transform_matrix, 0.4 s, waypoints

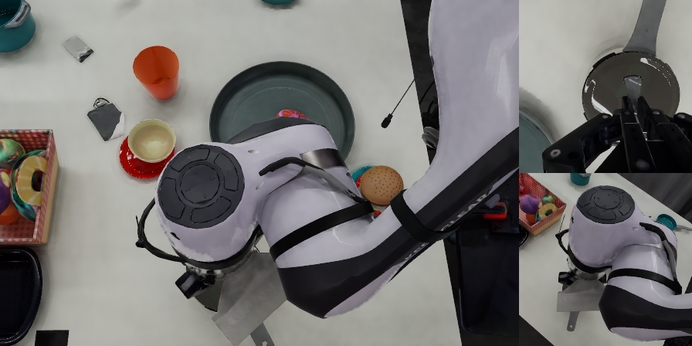R 575 245 107, 0 0 -100, 70 71 0, 12. Camera 516 377 831, 3 -36 -93, -100 -7 0
matrix: -0.712 0.702 0.003 0.575 0.702 0.712 0.002 0.245 -0.001 0.004 -1.000 0.107; gripper: 0.012

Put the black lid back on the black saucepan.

matrix: -0.707 0.708 0.002 0.573 0.708 0.707 0.000 0.245 -0.001 0.002 -1.000 0.109; gripper: 0.000
